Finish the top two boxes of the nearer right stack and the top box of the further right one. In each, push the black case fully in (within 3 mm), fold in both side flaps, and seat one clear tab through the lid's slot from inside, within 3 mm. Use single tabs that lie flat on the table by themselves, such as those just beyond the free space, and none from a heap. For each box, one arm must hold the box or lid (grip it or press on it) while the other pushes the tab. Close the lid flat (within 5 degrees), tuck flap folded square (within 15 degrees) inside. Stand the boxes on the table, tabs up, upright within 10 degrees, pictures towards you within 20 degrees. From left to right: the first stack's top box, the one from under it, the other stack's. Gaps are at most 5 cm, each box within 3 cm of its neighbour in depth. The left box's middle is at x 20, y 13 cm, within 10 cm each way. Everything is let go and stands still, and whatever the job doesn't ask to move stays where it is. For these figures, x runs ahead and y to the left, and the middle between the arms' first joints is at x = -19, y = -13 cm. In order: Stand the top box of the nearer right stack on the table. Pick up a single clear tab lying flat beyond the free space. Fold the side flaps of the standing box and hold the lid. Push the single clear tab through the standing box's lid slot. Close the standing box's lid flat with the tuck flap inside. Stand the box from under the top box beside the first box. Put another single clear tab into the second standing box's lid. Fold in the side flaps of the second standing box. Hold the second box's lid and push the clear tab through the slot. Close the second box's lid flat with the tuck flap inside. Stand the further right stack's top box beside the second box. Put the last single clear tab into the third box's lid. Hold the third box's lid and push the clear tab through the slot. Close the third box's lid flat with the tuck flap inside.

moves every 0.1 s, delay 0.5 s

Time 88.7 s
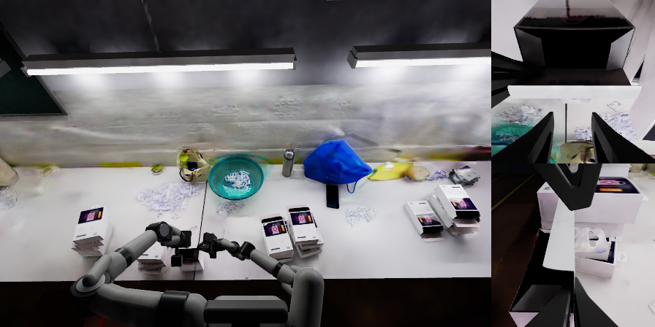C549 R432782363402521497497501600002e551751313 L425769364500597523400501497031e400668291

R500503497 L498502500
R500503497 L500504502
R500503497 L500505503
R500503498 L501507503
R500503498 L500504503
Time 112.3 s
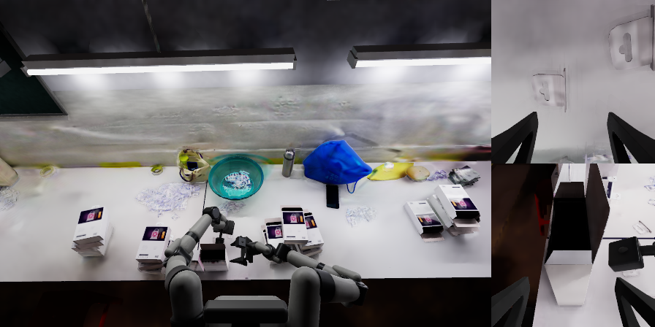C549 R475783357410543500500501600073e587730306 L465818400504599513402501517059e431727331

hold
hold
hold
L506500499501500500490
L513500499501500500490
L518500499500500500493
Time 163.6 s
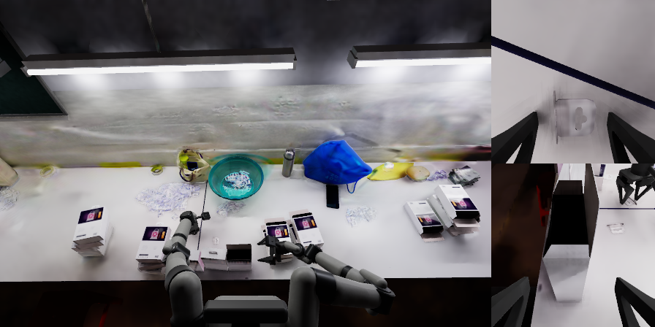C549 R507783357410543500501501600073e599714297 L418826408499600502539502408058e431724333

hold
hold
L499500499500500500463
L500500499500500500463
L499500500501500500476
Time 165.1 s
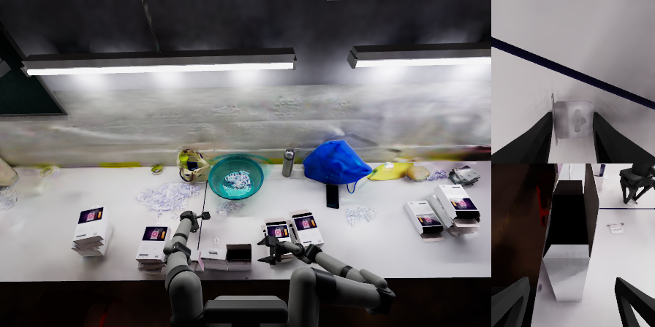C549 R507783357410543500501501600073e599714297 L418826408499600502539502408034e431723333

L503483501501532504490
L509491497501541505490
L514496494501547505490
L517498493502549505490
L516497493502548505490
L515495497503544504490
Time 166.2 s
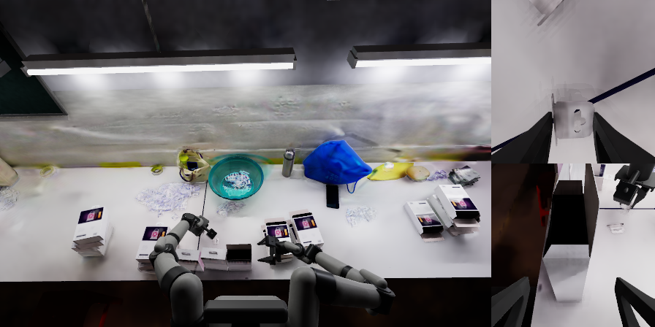C549 R507783357410543500501501600073e599714297 L431822401492599507433500426034e423716330

L503505501
L501504501
L500502501500500500519
L501501501500500499519
L500500501500500499515
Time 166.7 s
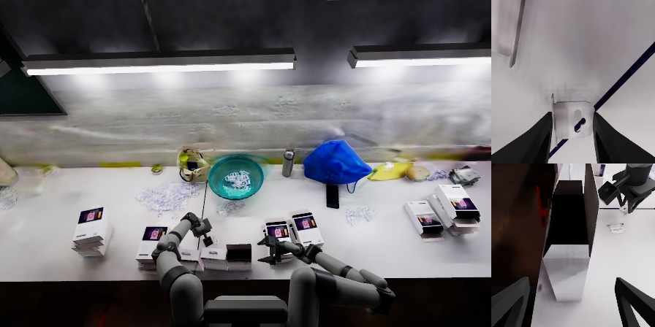C549 R507783357410543500501501600073e599714297 L433824401493599513413500451034e425716331

hold
hold
hold
hold
L501491500500495500500
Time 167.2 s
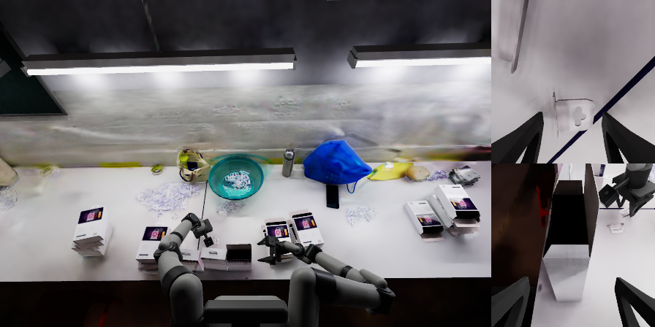C549 R507783357410543500501501600073e599714297 L433825401494599513413501450051e426717331

L501481500500490500500
L500481502500479500500
L494484506500470501500
L496494501499474501500
L500498498499483500500
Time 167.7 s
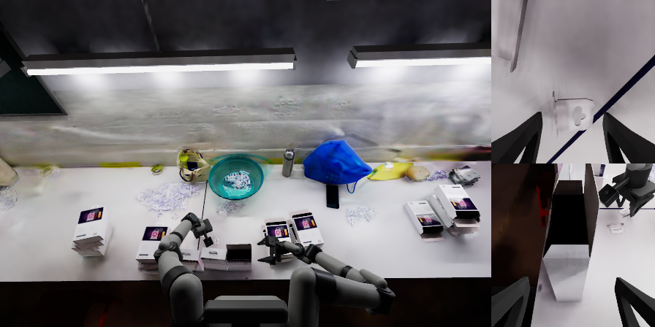C549 R507783357410543500501501600073e599714297 L434825400494599512414501449051e425716331

L500501496499486500500
L499501496499486500500
L500501497498476499500
L502501498498467499500
L505501498499457498517
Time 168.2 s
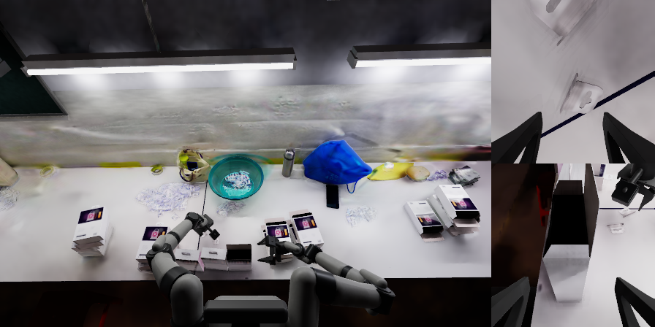C549 R507783357410543500501501600073e599714297 L435819403491599510439502421051e421714329

L512501499499452497517
L515502498499454496511
L513502497499458496500
L507503496499469498500
L503503497499478499500
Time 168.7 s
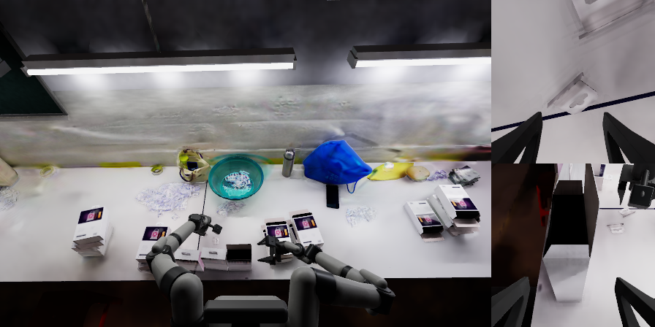C549 R507783357410543500501501600073e599714297 L433819403488599504484502401057e422716328

L504502498499489499500
L502501498500496500500
L500501498
L500501498
hold
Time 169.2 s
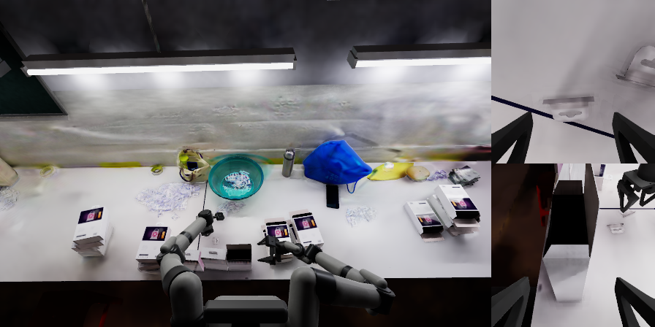C549 R507783357410543500501501600073e599714297 L437819403492600498546502411067e428722331

hold
hold
hold
hold
L499501504500500499512
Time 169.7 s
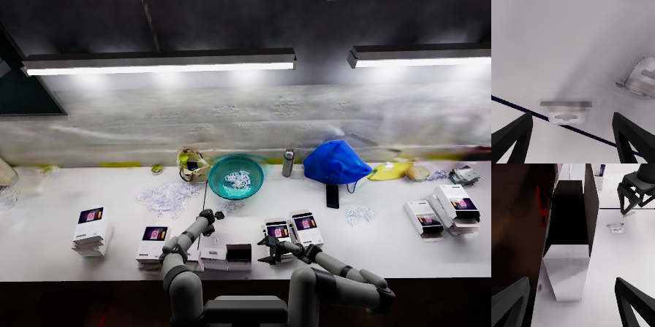C549 R507783357410543500501501600073e599714297 L437820403492600498549502413067e429723331

L498504508500501499512
L498510506500501500507
L501515501
L504514499
L501511499
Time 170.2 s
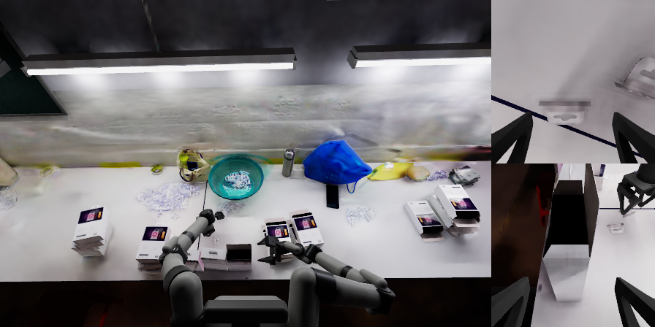C549 R507783357410543500501501600073e599714297 L437820403493600498550502413072e430723331

L499505501
L499503501
hold
hold
hold
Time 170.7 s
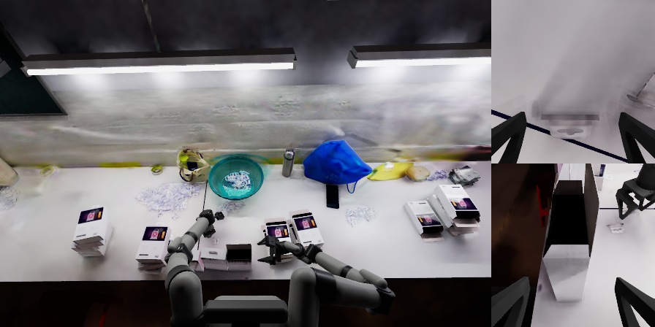C549 R507783357410543500501501600073e599714297 L437825404493600497550501413078e434725333

hold
hold
hold
hold
hold
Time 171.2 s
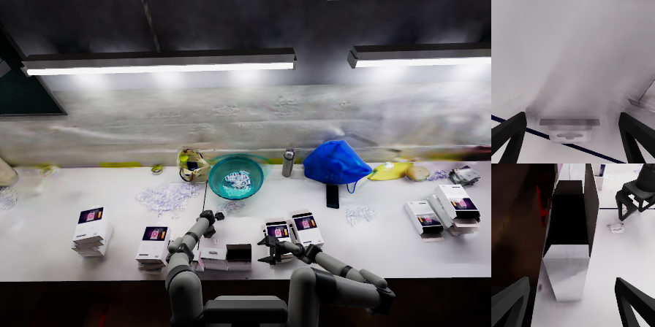C549 R507783357410543500501501600073e599714297 L437825404493600498550501413078e434725333

hold
L500501500
L500502500
L500503500
L500502500
L501502500
L500500500
hold
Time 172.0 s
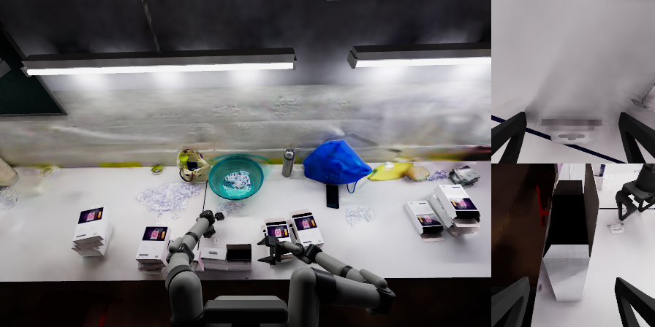C549 R507783357410543500501501600073e599714297 L436826404493600498549502413078e435725333

hold
hold
L501500500500500500461
L501500500500500500461
L500499500500500500474
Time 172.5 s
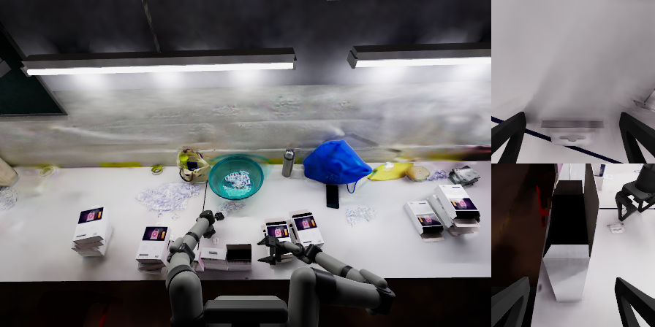C549 R507783357410543500501501600073e599714297 L436826404493600498550501413079e435725333

L500499500500500500491
L500500500500500500491
L501500500500500500491
R495497504499500500471 L502492499
R489495509500500500471 L502484498500502500490
R484493511500499501483 L508477492500508500490
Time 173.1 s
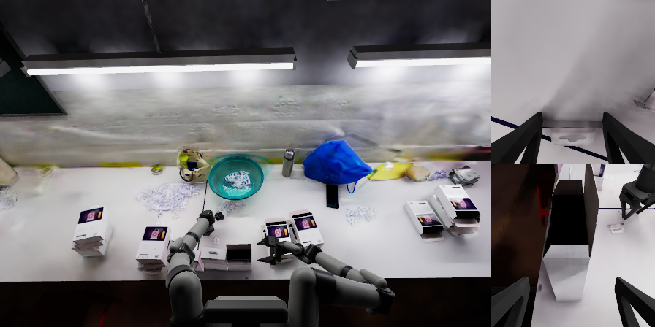C549 R507783357410543500501501600073e599715298 L436826404493600498550502413050e434725333

R482490513 L508473488500512501490
R483494509 L513473483499515500490
R483499504 L513474482499515500490
R483502501 L515469484499516501490
R483503500 L518465485499517501490
R487505500 L526455485500522501490
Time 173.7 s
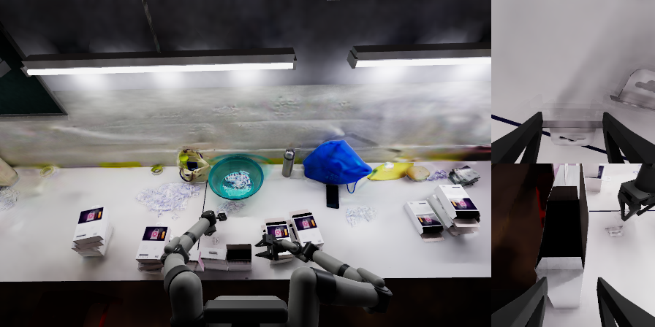C549 R503781360410543500501502600043e597717299 L442819401493600499538502408050e428721331

R490507500 L531447485501525502490
R493510501 L534442483501532502490
R493510501 L533441484502536502490
R495508499 L526445480502543502490
R497505499 L522449477502549502490
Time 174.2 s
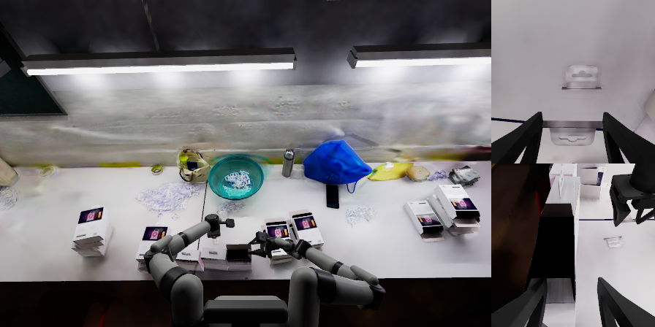C549 R496781361409542499500501600043e595720302 L454805391492600500506500400050e418709327

R501500500500500506500 L516457475502552502490
R502497500500500512500 L513462475502552502490
R503496499499500515500 L510469475502552502490
R501495498499499516500 L511472476503553501490
R500497499499499510460 L513476472502550501490
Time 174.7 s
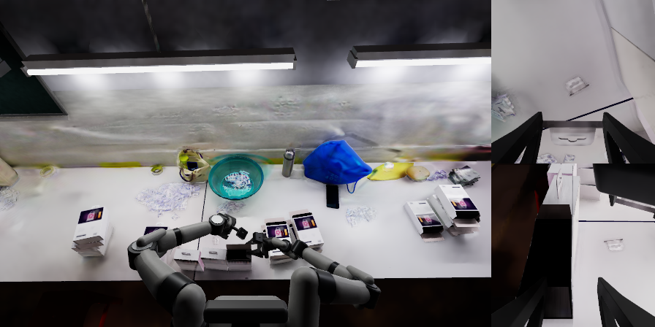C549 R493783362409542499500501600043e593724302 L473779379494600507438502421050e413689323

R499500499499500504460 L516479467502547501490
R498499500500500501471 L517491464502516500490
R498499500500499501492 L515504462501485500490
L507523472499478501490
R498499500 L502534487499485501490
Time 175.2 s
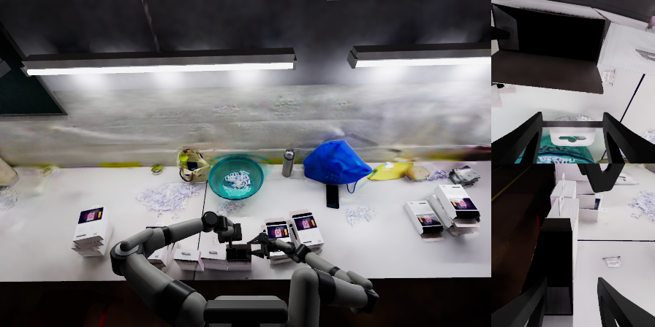C549 R495781362403523500500501600029e592728300 L480765363502599511400502504050e410677316

R499502500 L498536500500492501490
R499505500 L500533502
R499504500 L500518506
R499504498 L500506504
R499503497 L500500503
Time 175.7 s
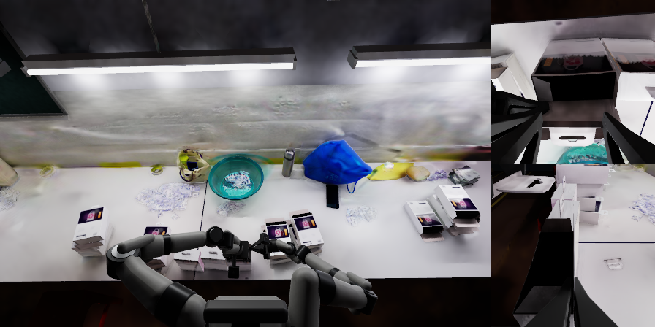C549 R495781362402522499500501600002e592729300 L486769349503599512400502502050e409677315

R499503497 L500499503
R500503498 L500499503
R500503497 L500499504
R500503498 L500499503
R500503498 L500499502
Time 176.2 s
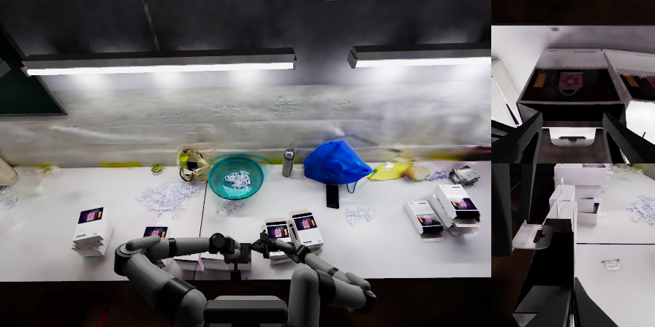C549 R495781362402521500500501600002e591730300 L486778348502599511400502500050e410683318

R500503498
R500503498
R500503499
R500503499 L500502504
R501503499 L501503507501500500490
R501503498 L501504510502499500490
R501503499 L502504509
R501503499 L501503509
R501503499 L500502509
R501502498 L499502506
R501503497 L499503505
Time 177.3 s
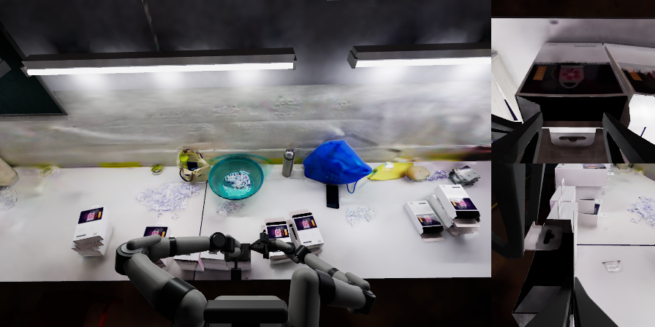C549 R494781362402520499500501600002e591730300 L486778351501599514400501499050e411683319

R500502498 L499501502
R500502498 L500499500
R500502498 L500499502
R501502498 L500500504
R501502498 L500500503
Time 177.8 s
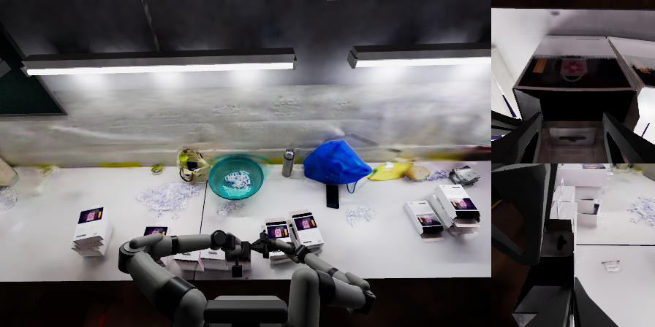C549 R494781363402520500500501600002e591730300 L486780355501599514400501499050e412684320

R500502498
R500502498
R500502498
R500502498
R500502498
R500502498
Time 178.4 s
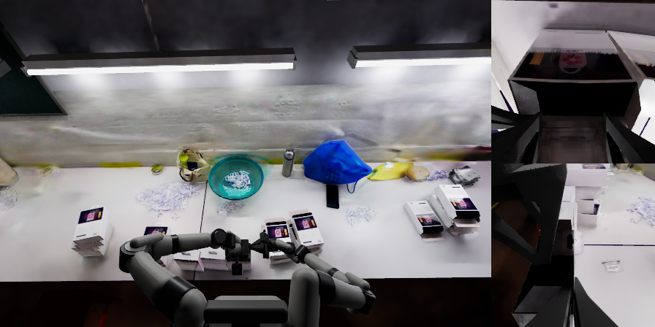C549 R494781363402520500500501600002e591730300 L486779356501599515400501498050e412684320

R500502498
R500502499494500499498 L500500503501500500490
R500502499488500499498 L500501507502500500490
R500502500482500499498 L500501513503500500490
R501502501480500499498 L500501518504500500490
R501503501482500499498 L499501517501501501490
R501503501485500499498 L499501513497501501490
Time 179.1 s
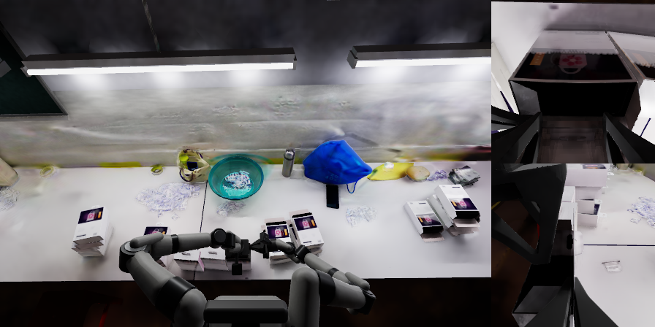C549 R494781362402520499500503600002e591730300 L486779356501599514400501499050e412684321

R501503500492500499498 L499501507
R501503499497499499498 L499501504
R501502498 L499500503501499500514
R501503498 L499500503501499500512
R501503498 L498501503501499501509
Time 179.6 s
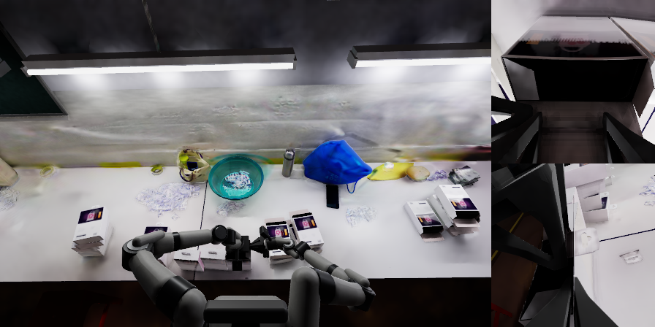C549 R494781363402519494500533594002e591729302 L486780362501599514400501500050e413685322

R501503499 L498501502
R501502499 L498501502
R501502499 L498501502
R501502499 L498498497504500500500
R500502499 L498495492506500501500
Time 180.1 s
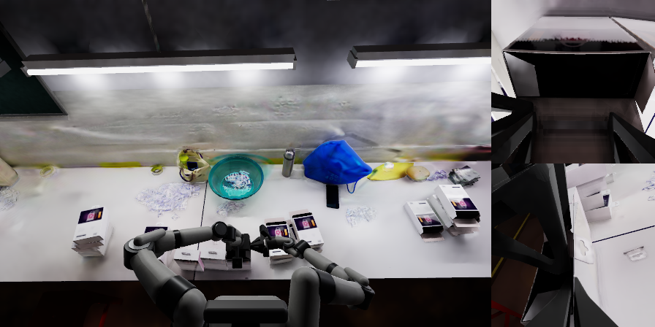C549 R494781363402519493499535594002e591728303 L487780362502599513400502500061e414686323

R500502499 L499496489504500500500
R500502499 L500497490
R501502499 L498499495500500500472
R501502499 L499499496500500500472
R501502499 L499499498500500500483
